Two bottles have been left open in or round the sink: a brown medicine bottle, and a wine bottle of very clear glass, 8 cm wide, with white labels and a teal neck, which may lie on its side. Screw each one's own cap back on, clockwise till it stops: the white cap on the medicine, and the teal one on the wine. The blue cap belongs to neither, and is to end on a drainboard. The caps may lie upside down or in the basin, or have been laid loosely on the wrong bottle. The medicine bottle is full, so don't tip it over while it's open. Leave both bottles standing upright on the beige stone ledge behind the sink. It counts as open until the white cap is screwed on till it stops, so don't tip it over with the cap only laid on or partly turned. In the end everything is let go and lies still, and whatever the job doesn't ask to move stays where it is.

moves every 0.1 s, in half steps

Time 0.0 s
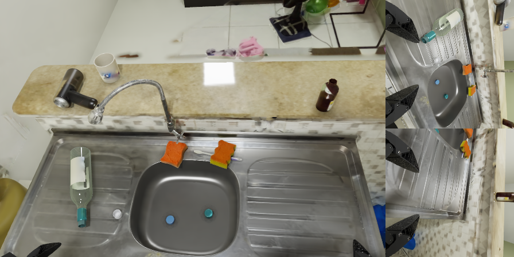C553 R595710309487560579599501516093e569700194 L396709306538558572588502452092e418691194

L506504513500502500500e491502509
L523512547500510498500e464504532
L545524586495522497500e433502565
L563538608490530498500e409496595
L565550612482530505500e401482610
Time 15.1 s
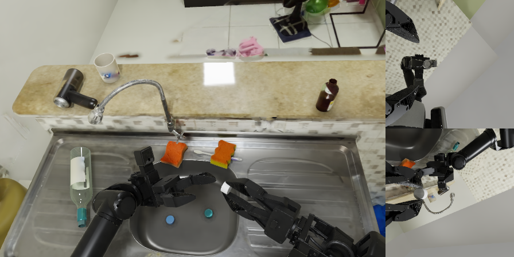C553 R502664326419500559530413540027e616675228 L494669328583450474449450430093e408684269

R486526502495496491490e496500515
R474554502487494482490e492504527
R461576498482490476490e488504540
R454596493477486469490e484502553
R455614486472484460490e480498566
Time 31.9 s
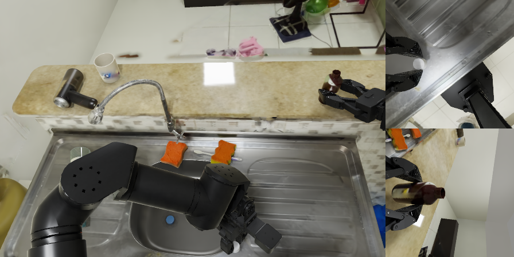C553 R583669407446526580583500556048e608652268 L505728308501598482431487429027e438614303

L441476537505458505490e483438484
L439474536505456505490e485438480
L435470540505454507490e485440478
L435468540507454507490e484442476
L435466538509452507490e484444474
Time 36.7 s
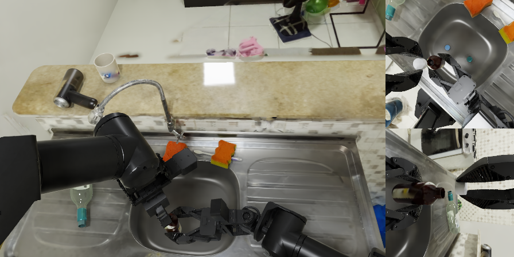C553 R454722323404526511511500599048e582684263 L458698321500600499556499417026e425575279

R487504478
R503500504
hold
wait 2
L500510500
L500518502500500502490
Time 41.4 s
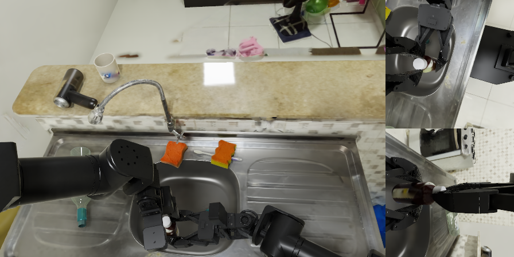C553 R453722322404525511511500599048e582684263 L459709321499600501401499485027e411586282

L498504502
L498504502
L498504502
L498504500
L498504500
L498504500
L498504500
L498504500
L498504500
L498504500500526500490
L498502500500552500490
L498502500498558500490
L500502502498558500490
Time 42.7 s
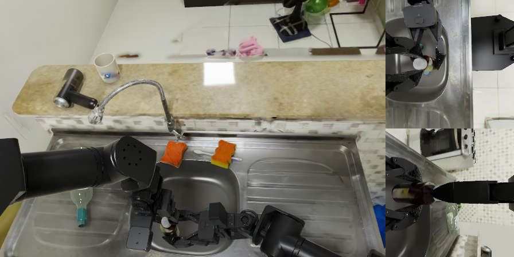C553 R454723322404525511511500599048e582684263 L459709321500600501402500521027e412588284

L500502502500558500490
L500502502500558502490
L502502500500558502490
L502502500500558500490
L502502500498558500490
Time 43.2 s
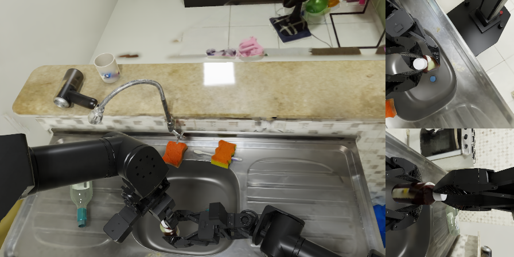C553 R454723323404525511511500599048e582684263 L459709322500600501428500569027e413591287

L502502498498560500490
L502502498500560500490
L501500496500560502490
L499500496500560502490
L497502496500560502490
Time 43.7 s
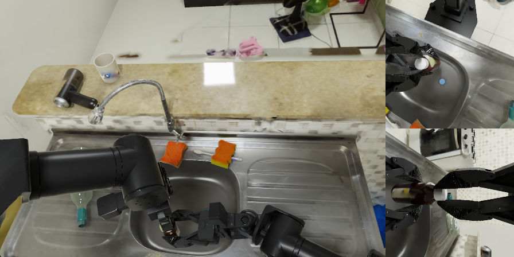C553 R454723323404525511511500599048e582684263 L459709322500600500476500597027e412593288

L499502494500532500529
L499500494500508500529
L498500498500500500525e504492497
R502506502 L498500500500500500510e506492497
R502506502
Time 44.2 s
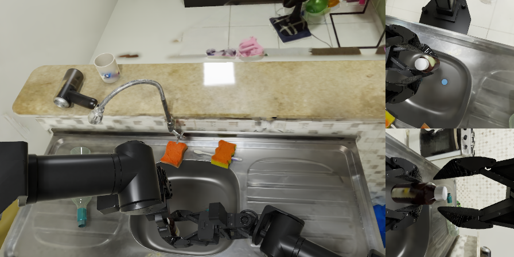C553 R453722322404525511511500599048e582684263 L459710321500600500484500599054e411593287

R502504502
hold
hold
L500488500
L500476500
L500476502
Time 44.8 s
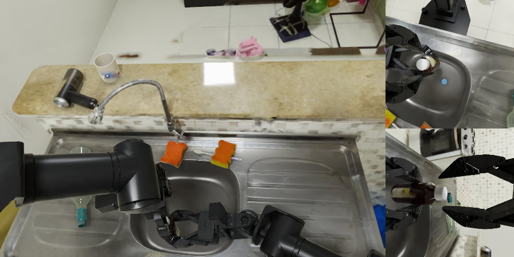C553 R453722322404525511511500599048e582684263 L459707321500600500485500599054e411591286

L502476502
L502472500
L502470500
L502470500
L500480500
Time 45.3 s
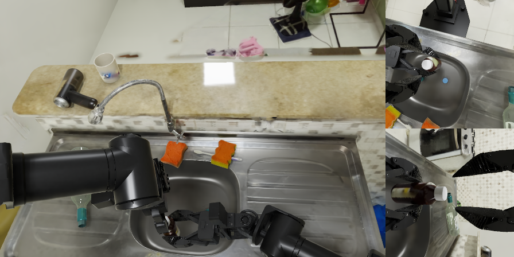C553 R454722322404525511511500599048e582684263 L459700321500600500485500599054e411588284

L500480502
L500474500
L500476502
L501488504
hold
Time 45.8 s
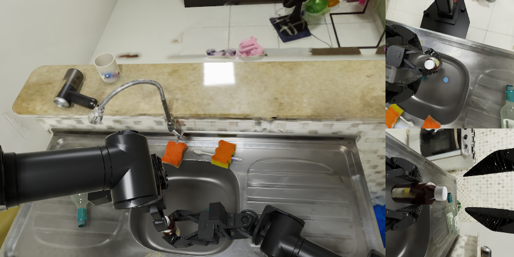C553 R454722322404525511511500599048e582684263 L459696321500600500485500599054e410586282

hold
hold
R505492519500504500490e501496504
R519472572502520500490e503490510
R542436643504540499490e507482517
R571400692506554501490e509476523
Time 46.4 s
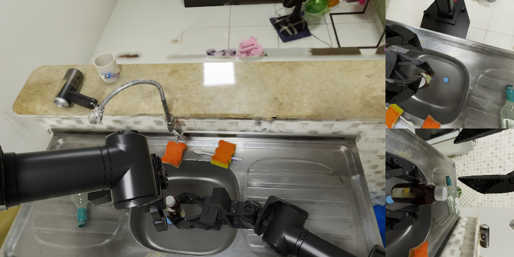C553 R460716342409527531532500595048e583682265 L459696321500600500485500599054e410586282

R603370715507564503490e512470525
R635354714505568503490e514466526
R657344695507568505490e516464526
R668344663507564505490e518464524
R662358623505558503490e515466520
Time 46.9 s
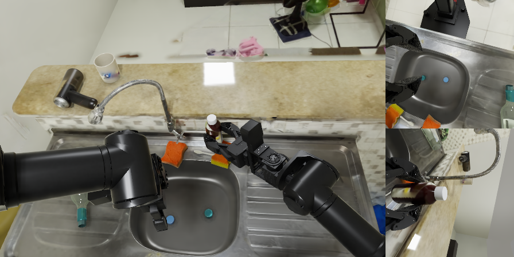C553 R499684390443526578581498559048e586674271 L459696321500600500485500599054e410586282

R645372588505548503490e513470516
R609400554503534504490e510476513
R567436528503520504490e507486507
R524468511502506502490e503494504
R504490501
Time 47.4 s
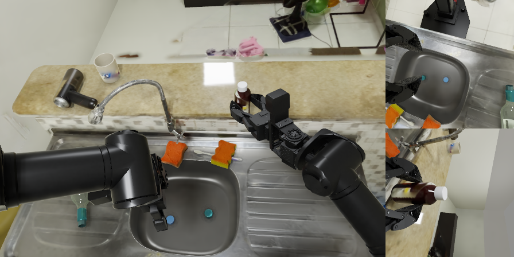C553 R519668400461524589592499540048e588670273 L459696321500600500485500599054e410586282

R500492500
R500492502
R500492502
R500492500
R500494500
R498496500
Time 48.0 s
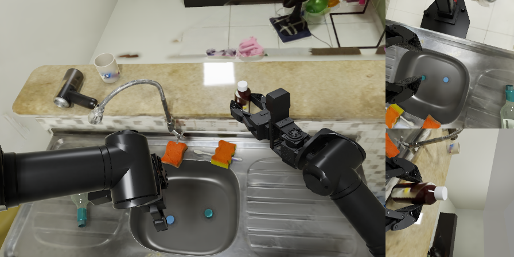C553 R519667400461524589591499540048e588670273 L459696321500600500485500599054e410586282

hold
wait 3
L501502508501496496500e494504499
L502508530506482487500e477514497
L495516563510462474500e456528492
L478524596515444463500e437544487
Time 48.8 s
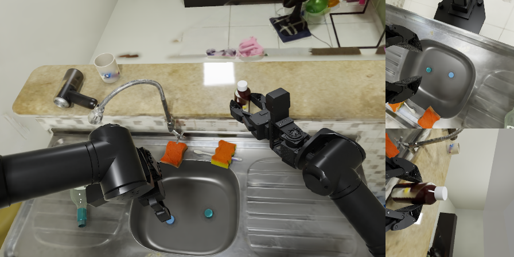C553 R518667400461524589591499540048e588670273 L460698332514599508466497594054e404590280

L442530626520428461500e424558479
L392536644521412464500e419568472
L335546642522400468500e420576465
L282560622521392477500e422578455
L243578577512392486500e432578452
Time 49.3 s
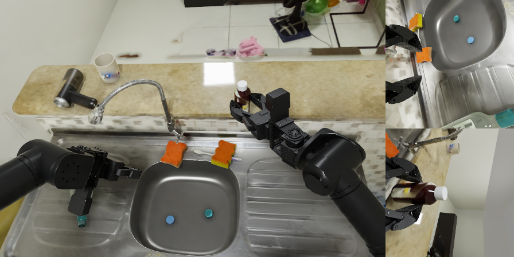C553 R518667400461524589591499540048e588670273 L422707367517587546406500535054e385607272

L233588528505400495500e445574454
L253586486502412500500e457564454
L306574462498432500500e468548462
L383550463496458501500e482530476
L455522483498484500500e493512491
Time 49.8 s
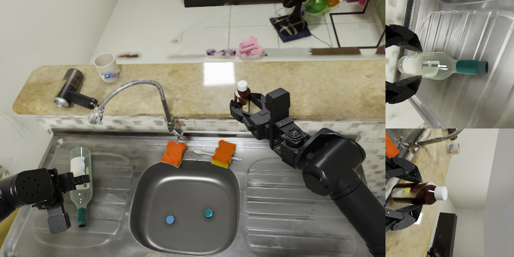C553 R518667400461524589591499540048e588670273 L375723365488586549403500476054e376620263

L491506495
L499504496
L499504496
L499504496
L500504498
hold
R496502511 L500504498500500500532
R491504522 L500504498500500500532
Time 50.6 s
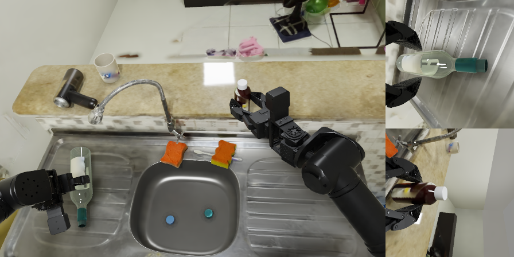C553 R518667402461523589592499540048e587669274 L375723364487586549403500475070e376620263

R485508524 L501504496500500500524
R487508520 L500504498500500500509e495516493
R487508522 L498506500500500500508e495516497
R487508524 L499506504500498500506
R485510524 L499506504500500500505
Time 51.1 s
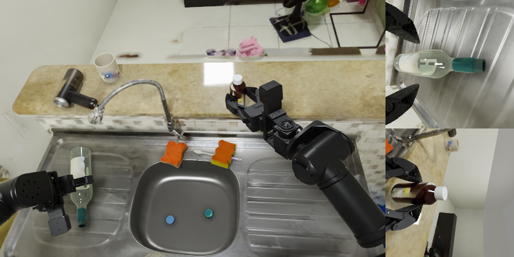C553 R516668409461523589592499540048e582667278 L375725364488587549403500475091e376622263

R485508524 L499506506
R485508524 L497506507
R485508524 L499508506
R490508514 L499504504
R490508514e496482511 L499508506
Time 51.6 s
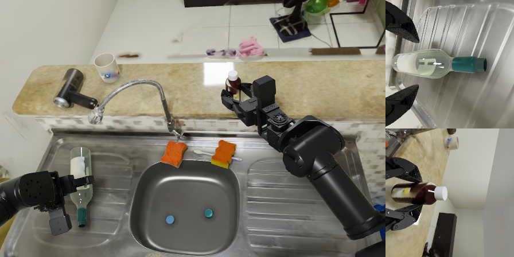C553 R513669414461523589592500540048e577664281 L374727365488586549403500475092e377622265

R489508522e490478516 L498514510
R490510526 L498518510
R487510524 L496520511
R485508522 L498520512
R489508522 L498516510
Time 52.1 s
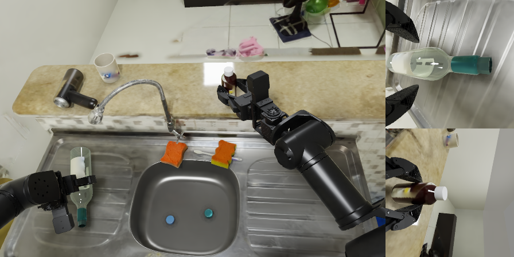C553 R510671421461523589592499540048e572660285 L374731368488586549403500475092e379622270

R492516513 L498518512
R495526509 L496522515
R495534507e497494505 L496526515
R494528503e501492504 L498518510
R502520500 L497514509
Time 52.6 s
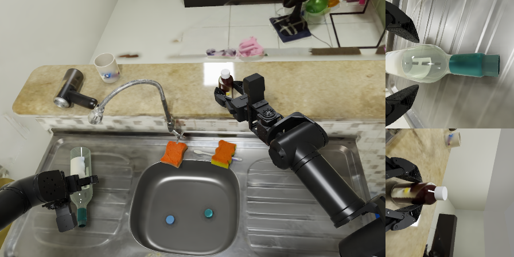C553 R508675423461523589591499541048e569659286 L373736370488587549403500475092e383624274

R506518501 L498516512
R504522499 L499512508
R502528498 L501504504
R497518496500500500528 L501498504500500500460
R497516496498500500528 L503498504500500500460
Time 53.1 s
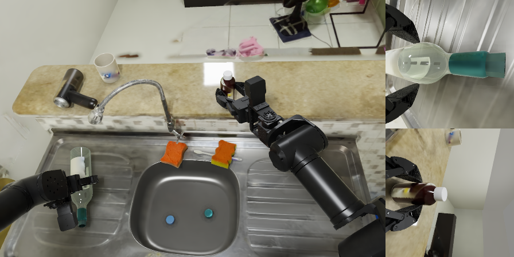C553 R509677423461522589592499540057e569659286 L372738372487587549403500475082e384625276

R497514496498500498525e504494501 L502500502500500500460
R499512496498500498511e506494501 L500500500500500500460
R506510499 L500500500500500500460
R504510499 L500500500500500500460
R502508498
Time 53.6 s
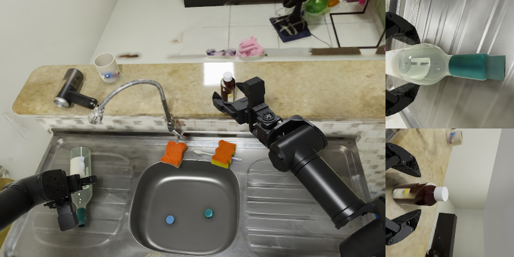C553 R509678423461523589592499540075e570659286 L373738372487587549403500475076e384625276

R500506498
R503496491 L500488500
R506484487 L500476500
R506476487 L499470504
R506474487 L500466510
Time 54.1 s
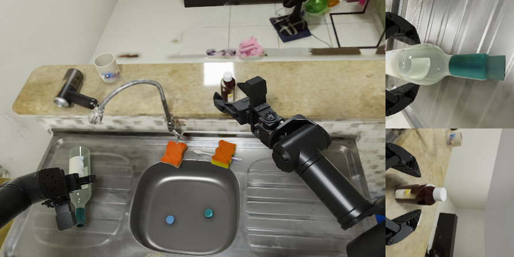C553 R510675420461524589592499540075e573659285 L373735371488587548403500476076e383623275

R508474485 L499468508
R508474485 L497466507
R508474485 L497468507
R508474485e528488496 L499468506
R506480489e524486498 L499472506
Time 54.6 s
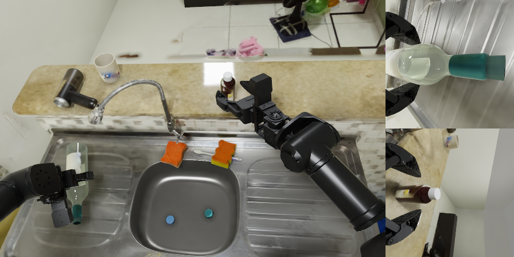C553 R512670416461524589592500540075e579658284 L373729371488587548403500476076e382621273

R504480489 L499478506
R502480488 L497482507
R504478489 L499482506
R507478491 L497482507
R505478491 L497484507
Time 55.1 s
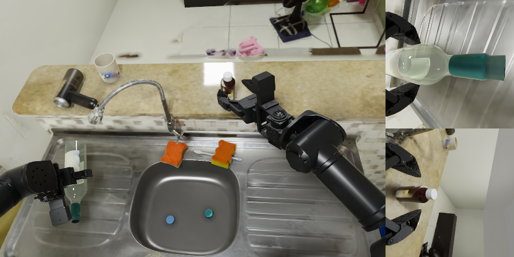C553 R513666414461524589592499540075e583656283 L373726371488587548403500476076e381620272

R505482493 L497486507
R503482493 L499486506
R505484495 L499486506
R503484495 L499486504
R503486495 L497486505
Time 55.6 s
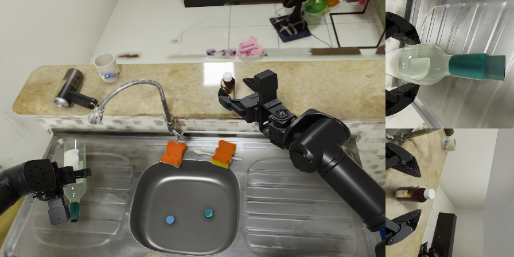C553 R513663412461524589592499540075e585656283 L373724371488587548403500476076e381619271

R503490495 L497490507
R504490497 L497492507
R504490497 L497492507
R502490498 L499492506
R504488497 L499492506
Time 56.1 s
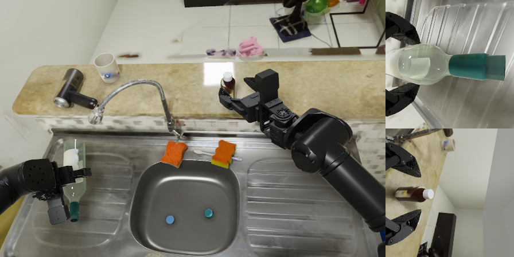C553 R514662411461524589592499540075e586656282 L373724371488587548403500475076e381619271

R503490495 L499494504
R503488495 L498496502
R501488496
R504490497
R504488497
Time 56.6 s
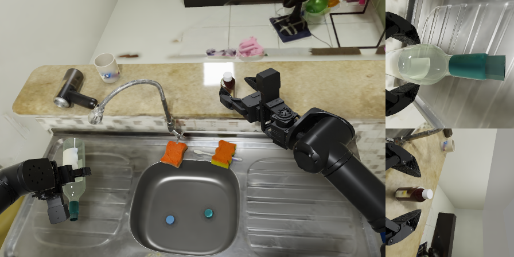C553 R514660410461524589592499540075e587655282 L373723372488587548403500475076e381619271

R504490497
R504488497
R504492497
R502492500
R500494500
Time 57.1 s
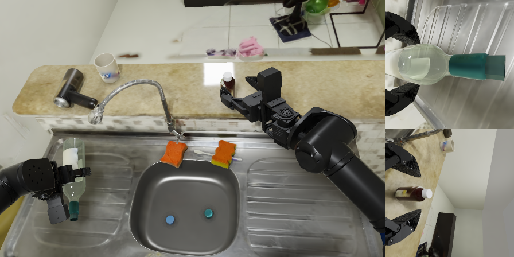C553 R515659409461524589592499540075e587655282 L373723371488587548403500475076e381619271

R500496500
R500496500
R500496500
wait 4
R457542472491484495500e500498500
R387624408472460488500e498498502
R378650385467456485500e496500501
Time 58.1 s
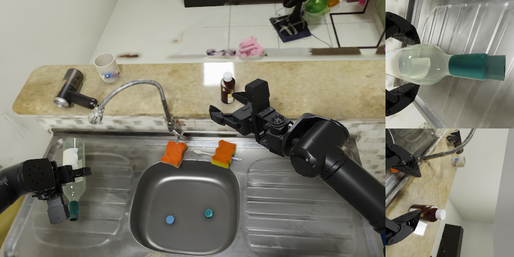C553 R501673398448536578583501555075e587654282 L373723371488587548403500475076e381619271

R438584435482476491500e498502500
R490518487497494496500
hold
hold
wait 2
R491522493497496496500e496500503
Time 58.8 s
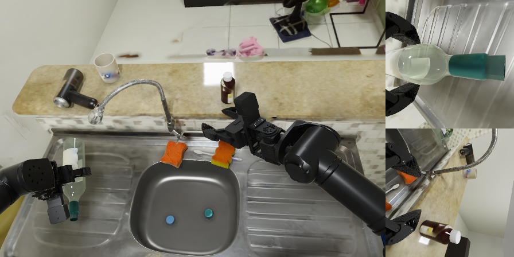C553 R496680393444541572579501561075e586655282 L373723371488587548403500475076e381619271

R465574471492486489500e485504506
R438640438485470478500e471508510
R431696405479458467500e461510512
R450726382476454459500e457508512
R478732366471450456500e455508513
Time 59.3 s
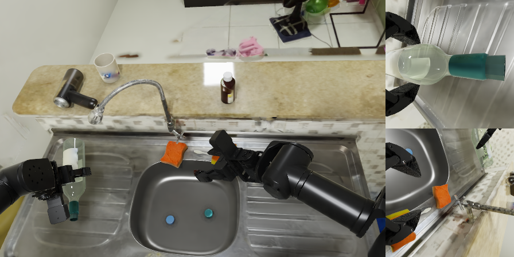C553 R483722372438566543554496584075e579656284 L373723371488587548403500475076e381619271

R514716366471452456500e457508510
R543680384476460459500e465506507
R551634409483470466500e472506504
R536578446491482477500e482502503
R513530480497492490500e490500501
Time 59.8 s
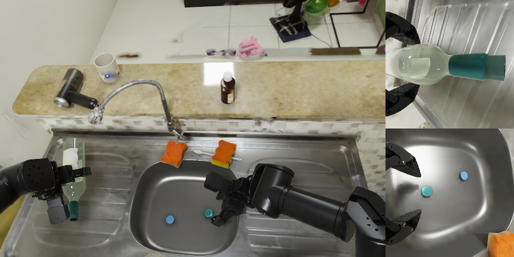C553 R491757349452586515528500596075e572658286 L373723371488587548403500475076e381619271

R499504496
hold
hold
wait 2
R485516496500500500477
R475530496500500500477
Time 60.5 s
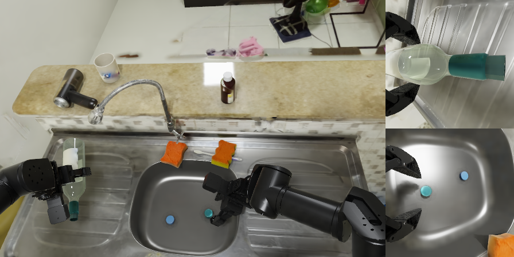C553 R489759349452586515528499596064e570659286 L373723371488587548403500475076e381619271

R475538494498500500483
R482536499498500500494
R486530502
R488526500
R494516499500500500460
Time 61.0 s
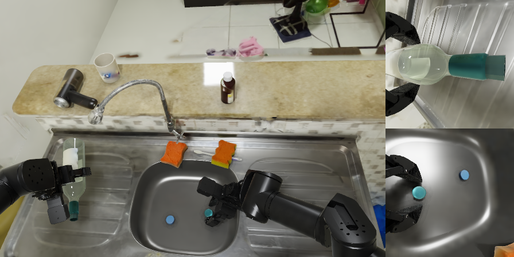C553 R485766349452586514528499596048e562663285 L373723371488587548403500475076e381619271

R497508496500500500460
R502502498500500500460
R502502498500500500471
R502502500500500500471
R502502500500500500471
R502478500
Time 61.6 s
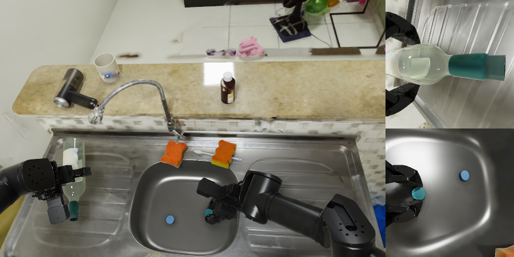C553 R485766349451586515527499596030e562663285 L373723371488587548403500475076e381619271

R500454500
R497416507
R495394507
R493382509
R493382507
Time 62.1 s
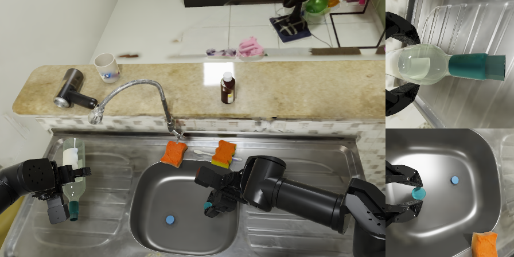C553 R485745348452587514528500596030e571652288 L373723371488587548403500475076e381619271

R495404507e521464507
R495426507e513476504
R494460501
R496482503
R500496502
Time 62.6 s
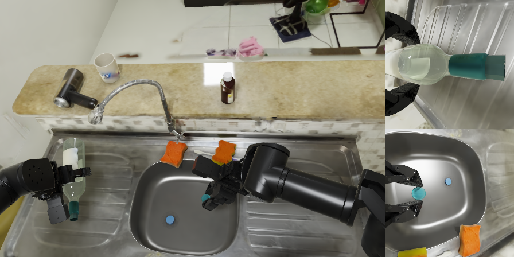C553 R485733349452586514527499596030e574647289 L373723371488587548403500475076e381619271

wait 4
R498494502e498498500
R493488509501500504490e498494502
R489476520505498507490e500490502
R488468530507496509490e504486501
R487456536510494513490e506484501
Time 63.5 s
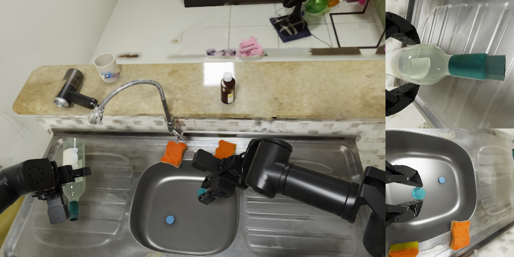C553 R482726353445582516525498597030e575644289 L373723371488587548403500475076e381619271

R488444544512492514490e509480503
R487434548515488516490e510476502
R489422550519486517490e510472502
R493414550521486517490e514468500
R497404545523484517490e514466500
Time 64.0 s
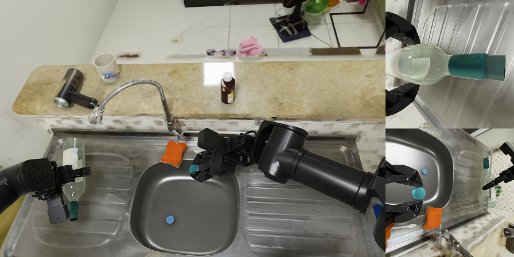C553 R477708364431570520515487598030e577639290 L373723371488587548403500475076e381619271

R500394538525480517490e514464500
R505390532527476516490e514462498
R512388525528474514490e514462498
R518388515530474510490e514462496
R523388505531472507490e515460494
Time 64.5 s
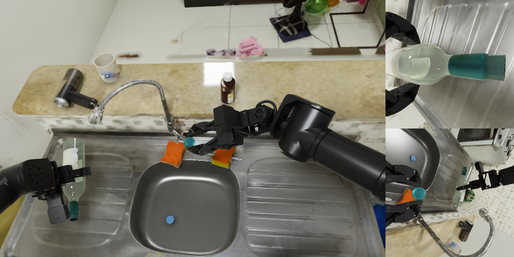C553 R477678369417553516496464593030e581629289 L373723371488587548403500475076e381619271

R527392492533470505490e515460494
R536400484533470503490e515460492
R543408477532468499490e515462492
R548418473534470497490e513462490
R550426468534472495490e515464490
